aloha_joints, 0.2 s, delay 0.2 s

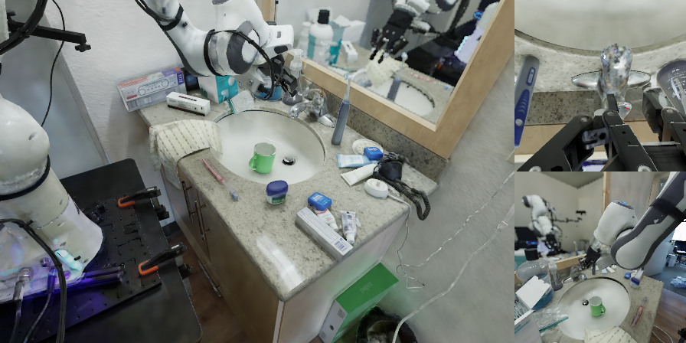R joints 28 23 -19 -126 -18 183 27, 678 142 146, 59 3 -81, -6 100 -1, 31. Camera 177 -518 597, 37 62 -70, 87 -50 1
[0.496, 0.398, -0.325, -2.198, -0.312, 3.188, 0.475, 0.35]

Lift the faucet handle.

[0.424, 0.557, -0.264, -2.075, -0.302, 3.232, 0.477, 0.01]
